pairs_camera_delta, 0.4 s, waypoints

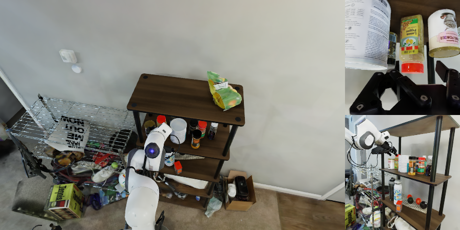R -75 70 1223, 4 -26 96, -100 0 5, 69. Camera 1469, 0 -65 -76

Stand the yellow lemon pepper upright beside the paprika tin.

position x=+7 y=-46 z=+44 rotation rx=+0.7 ry=-1.5 rz=+1.4 grip=-1
